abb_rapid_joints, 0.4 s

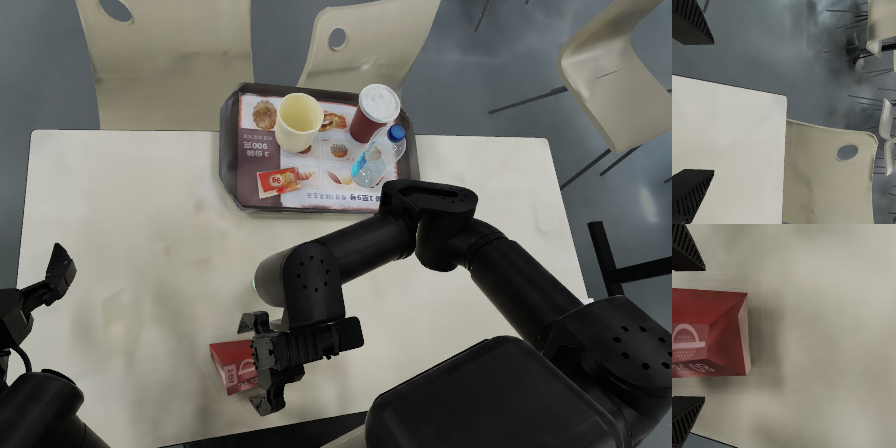R joints -55 -10 82 -106 47 -76 84, 178 96 27, 4 26 -97, -98 19 1, 108. L joints 0 9 23 -132 -28 67 -62, 482 349 119, 79 -21 -58, -25 -97 1, 108. Camera 203 137 859, 17 -34 -92, -40 -88 25
T_ROB_R: MoveAbsJ [-55.2,-10.2,81.6,-106.3,46.9,-76.3,83.7], vmax, fine, tool0;
T_ROB_R: g_MoveTo 107.8;
T_ROB_L: MoveAbsJ [-0.4,9.5,22.8,-132.2,-27.6,67.2,-62.5], vmax, fine, tool0;
T_ROB_L: g_MoveTo 107.8;

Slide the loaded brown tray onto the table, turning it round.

T_ROB_R: MoveAbsJ [-70.0,-16.7,86.1,-119.8,29.2,-65.4,88.9], vmax, fine, tool0;
T_ROB_R: g_MoveTo 45.3;
